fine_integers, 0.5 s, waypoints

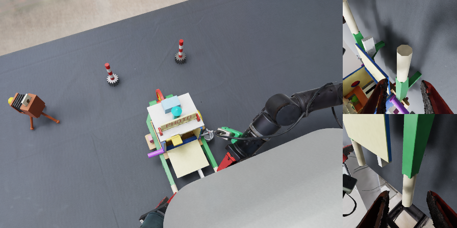R 232 -120 85, -25 69 -68, -1 -70 -71, 37. L 226 59 81, 48 -63 -61, 2 71 -71, 34. Camera 169 79 783, 37 -16 -91, -40 -92 0
23246,-11962,8475,-23364,-1093,2997,3674,22559,5870,8122,-2363,24585,-10255,3381

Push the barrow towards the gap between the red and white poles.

21274,-9445,5677,-23340,-956,3053,3590,24216,3139,5635,-2390,24666,-10232,3380
